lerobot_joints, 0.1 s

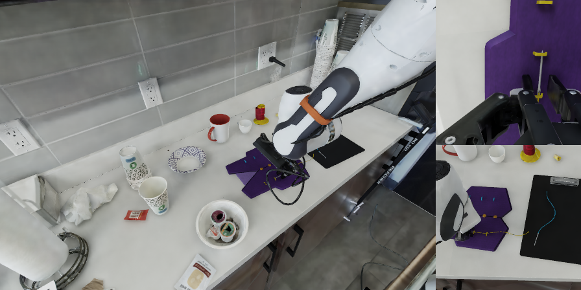R joints 23 24 -15 -134 13 157 89, 509 55 18, 0 0 -100, 100 -5 0, 22. Camera 159 500 631, 67 -35 -65, -51 -86 -6
{"j1.pos": 23.0, "j2.pos": 23.9, "j3.pos": -15.1, "j4.pos": -133.9, "j5.pos": 13.3, "j6.pos": 157.2, "j7.pos": 89.2, "grip.pos": 25}

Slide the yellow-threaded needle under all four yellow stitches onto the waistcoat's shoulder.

{"j1.pos": 23.0, "j2.pos": 23.8, "j3.pos": -15.1, "j4.pos": -134.0, "j5.pos": 13.3, "j6.pos": 157.2, "j7.pos": 89.2, "grip.pos": 0}
